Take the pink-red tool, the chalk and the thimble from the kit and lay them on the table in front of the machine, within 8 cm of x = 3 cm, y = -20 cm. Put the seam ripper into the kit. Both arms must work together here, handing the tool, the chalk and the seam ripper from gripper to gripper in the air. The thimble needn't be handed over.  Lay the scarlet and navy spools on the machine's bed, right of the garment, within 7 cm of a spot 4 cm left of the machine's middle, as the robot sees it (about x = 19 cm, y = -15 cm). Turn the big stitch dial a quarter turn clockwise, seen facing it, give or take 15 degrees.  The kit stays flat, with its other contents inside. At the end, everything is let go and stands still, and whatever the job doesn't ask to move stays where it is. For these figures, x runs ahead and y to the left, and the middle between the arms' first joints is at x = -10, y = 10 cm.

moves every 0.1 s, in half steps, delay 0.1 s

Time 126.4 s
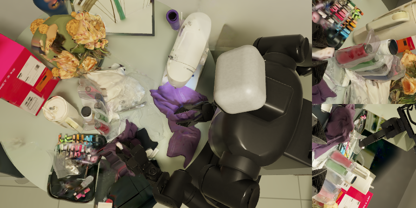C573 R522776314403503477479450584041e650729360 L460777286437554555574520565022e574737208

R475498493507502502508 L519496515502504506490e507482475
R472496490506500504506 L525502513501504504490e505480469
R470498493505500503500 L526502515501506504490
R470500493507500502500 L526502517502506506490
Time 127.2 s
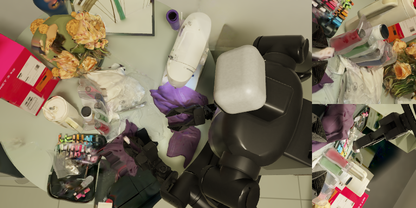C573 R511776310403502478481441579049e645734355 L469776292437547561576524560022e578732202

R480498496505502503508 L518502509501502504490e496488480
R477502493507502502508 L521498514502504506490
R472500490505500503507 L526504517501506504490
R470500491505500503500 L524502515501506504490
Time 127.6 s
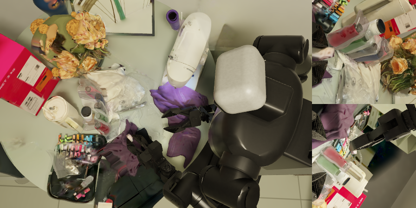C573 R507775308402501478482438577056e642737352 L472775295437544563577526558022e578730200

R470500493507502502500e482512483 L523502514501506504490
R474498492507502502500 L523502514499504504490
R477500495 L521502512499504504490
R479500494504500501500 L521500512501504504490
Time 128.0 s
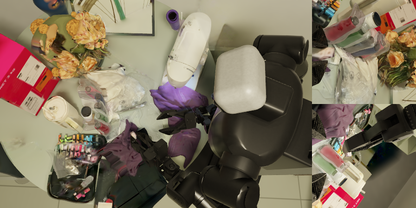C573 R501775306402501479483435574057e638739350 L476775298438542566578528556022e579728198

R480500496 L518502509501504504490
R484500497504500501500 L515502508
R487502498504502501505 L513502506501502502490
R486500496503502501505e485508511 L511500507
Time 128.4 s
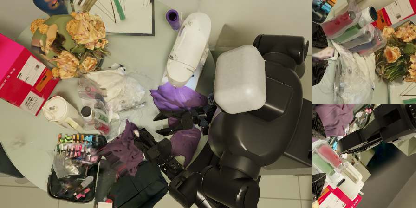C573 R498775305402501479484433572058e636741349 L479775299438540568578530555022e580728198

R486500496503500501500e482508516 L513502506501502502490
R488500495 L511500507
R491502499504500501500 L510500505501502502490
R491500499 L508500506
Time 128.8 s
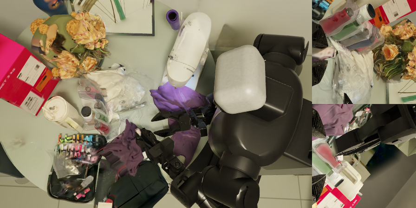C573 R496775304402501479484431571061e633742350 L480775301438539568579530554022e580727198

R491500499 L508502504499502503490
R491500499e487506513 L508500504
R491502499503500501500e488506514 L508500504
R493500498 L508500504501502502490
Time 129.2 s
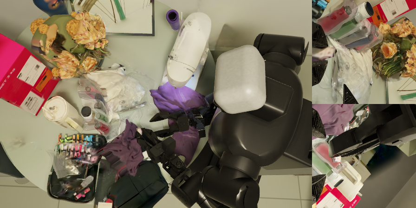C573 R494775304402500479485430570061e632743350 L482776301438538569579531553022e581727197

R494502500 L508498504
R493498498502502499500 L507500502
R493498498 L505500503
R493498498e489504512 L505498503501502502490
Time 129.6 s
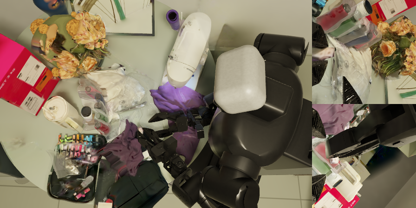C573 R493775303402501479485429569061e630743351 L483775302439537570579532552022e581727197

R494502500503500501500e487504517 L506498504
R493498498 L507502502
R496502499 L508500504
R496502499 L505500503501502502490
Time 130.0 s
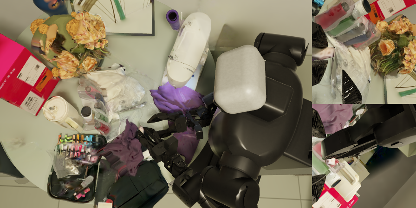C573 R492775303402500479485429569061e628744352 L484775303439537570579532552022e581726197

R496500501
hold
hold
hold
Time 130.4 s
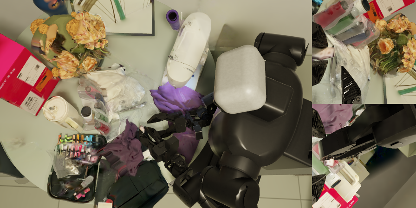C573 R491775303402500479485429568061e628744352 L484775303439536571579533551022e581726197

R492500501
R487500498
R485502499
R487504498503500501500
R487502498
